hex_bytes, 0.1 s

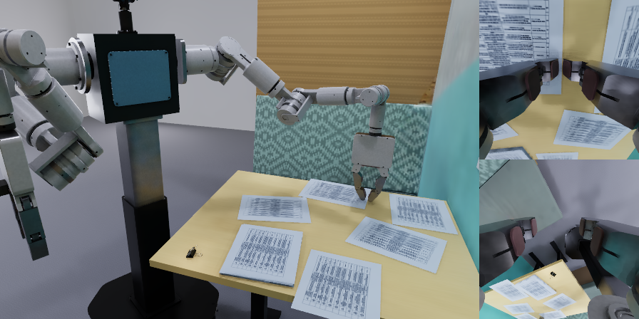R -494 471 710, 2 100 1, -62 0 78, 101. L 540 660 1321, 0 100 0, 89 0 -46, 22. Base. Head 16 51. Camera 672, 0 34 94, 100 0 0

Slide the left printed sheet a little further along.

8008008008008008000008017F4816800800800A99800800800800800
